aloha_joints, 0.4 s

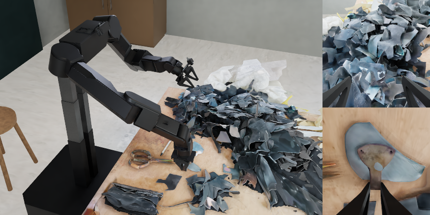R joints -71 14 111 -31 -41 55 22, 562 -198 14, 5 4 -100, 100 1 5, 16. L joints 11 -36 -20 113 29 29 -52, 470 281 191, 85 -1 -53, -1 -100 -1, 81. Camera 898 -1474 1257, -27 78 -56, 94 33 0
[0.193, -0.631, -0.357, 1.973, 0.513, 0.507, -0.905, 0.81, -1.244, 0.247, 1.940, -0.543, -0.710, 0.953, 0.385, 0.16]

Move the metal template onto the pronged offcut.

[0.193, -0.631, -0.357, 1.973, 0.513, 0.507, -0.905, 0.82, -1.312, 0.403, 1.915, -0.722, -0.791, 0.968, 0.504, 0.12]
